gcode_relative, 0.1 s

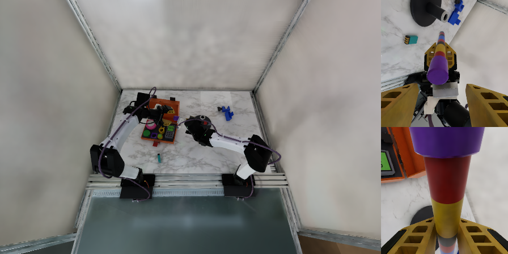R 331 -6 177, 84 23 -49, 54 -37 75, 21. L 303 98 254, 18 -84 -50, 54 -35 77, 55. Camera -172 13 969, 50 -2 -87, -1 -100 2

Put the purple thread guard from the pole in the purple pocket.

T1 G91 G1 X0.0 Y0.0 Z0.0 A0.0 B0.0 C0.0 S0.0
T2 G91 G1 X0.2 Y-2.4 Z-1.5 A0.0 B0.0 C0.0 S55.1
